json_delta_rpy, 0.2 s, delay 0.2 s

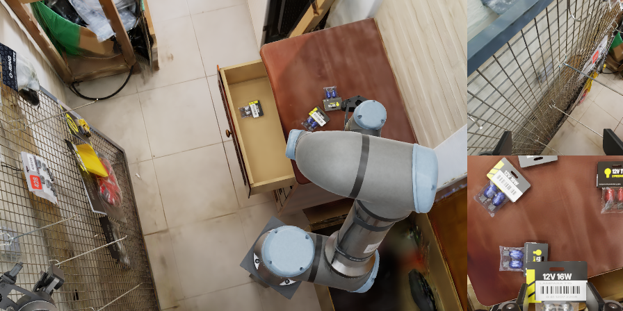R 11 -613 119, 0 0 -100, -85 -52 0, 58. L 374 143 613, 48 -2 -88, -2 -100 1, 87. Camera 42 -67 1764, 14 -20 -97, -83 -56 0

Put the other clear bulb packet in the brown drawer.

{"right": {"position": {"x": 32.7, "y": 8.2, "z": -11.7}, "rotation": {"roll": 0.0, "pitch": 0.0, "yaw": 11.9}}}
